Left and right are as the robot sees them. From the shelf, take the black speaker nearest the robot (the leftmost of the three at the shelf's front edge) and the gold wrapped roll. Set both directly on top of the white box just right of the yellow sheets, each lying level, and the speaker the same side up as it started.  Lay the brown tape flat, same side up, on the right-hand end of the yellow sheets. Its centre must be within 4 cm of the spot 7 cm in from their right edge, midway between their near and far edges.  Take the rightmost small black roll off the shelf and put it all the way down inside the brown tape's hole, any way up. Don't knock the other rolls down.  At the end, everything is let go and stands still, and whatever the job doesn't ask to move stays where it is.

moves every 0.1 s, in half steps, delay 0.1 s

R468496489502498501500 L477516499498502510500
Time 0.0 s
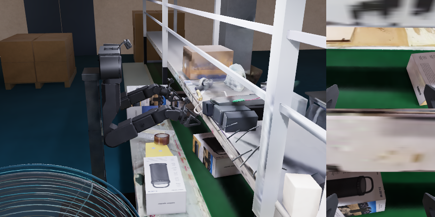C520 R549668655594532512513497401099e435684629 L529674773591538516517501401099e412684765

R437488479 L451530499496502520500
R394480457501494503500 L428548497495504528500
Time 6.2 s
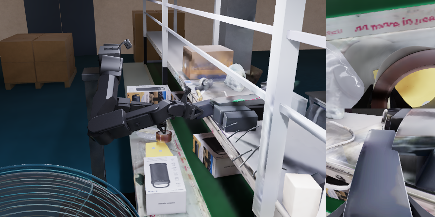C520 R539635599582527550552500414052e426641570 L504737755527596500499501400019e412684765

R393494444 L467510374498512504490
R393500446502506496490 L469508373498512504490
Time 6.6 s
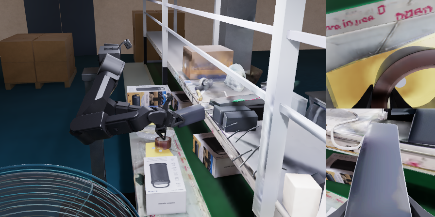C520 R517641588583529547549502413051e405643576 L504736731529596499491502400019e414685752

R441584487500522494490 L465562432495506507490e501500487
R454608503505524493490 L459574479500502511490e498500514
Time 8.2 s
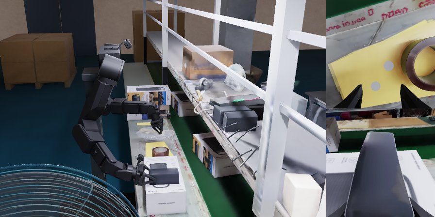C520 R493718590596526507507501400051e393674629 L495722740534594494486499401044e404681769

R508502490498502499528 L433472628501496492500
R506500490498502499524 L438478604502498494500
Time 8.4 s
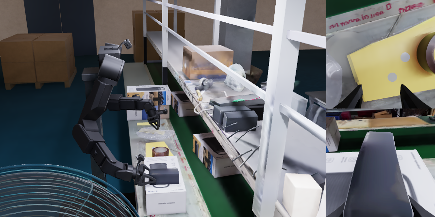C520 R493719590596527506506501400072e393674629 L491719752538592494486499401044e397677778

R508492490499500497506 L445484583502496496500
R508490490 L461494538
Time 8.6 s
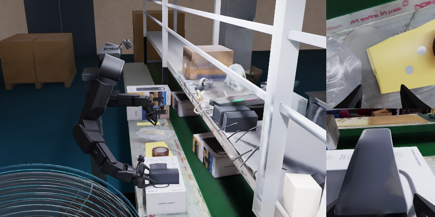C520 R493719590596527506506501400077e394674629 L488717761541591494487500401044e392673784

R506492490 L467502517
R502494494 L477506499
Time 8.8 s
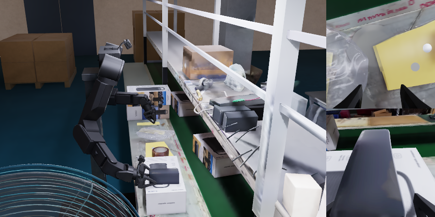C520 R494719589596527506506501400077e394674628 L487716763542591496488501401044e391672786

R499496497 L477506499
L477508499
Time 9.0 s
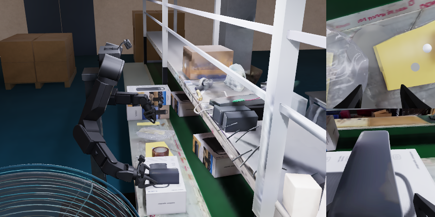C520 R494719589596527506506500400077e394674628 L487716763542591496487501401044e391671786

L477508499
L480506501
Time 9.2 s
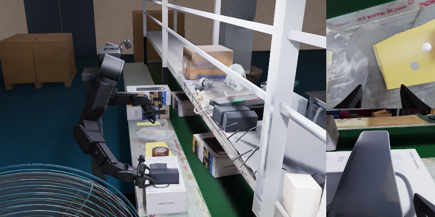C520 R494719589596527506506500400077e394674628 L485717762541591495488500401044e390671786

L490502503
L497500503
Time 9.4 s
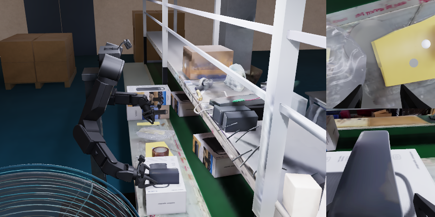C520 R494719589596527506506500400077e394674628 L484717762540591495488500401044e389671786

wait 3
R494468498
R490436498
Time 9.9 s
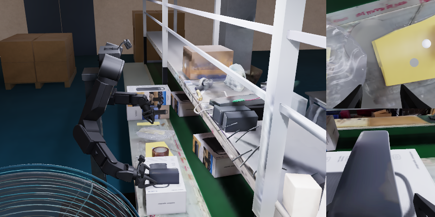C520 R494717588596527506506502400077e394674628 L484717763540592495488500401044e389671786

R487396506494494498500
R484382517496488500500
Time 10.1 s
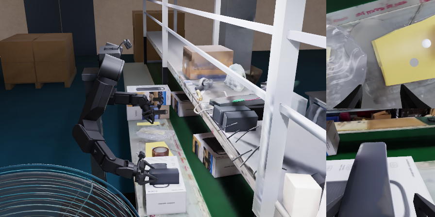C520 R493708588596527507507503400077e392673629 L484717763540592495488500401044e389671786

R501392541490466503500
R518410561488448504500
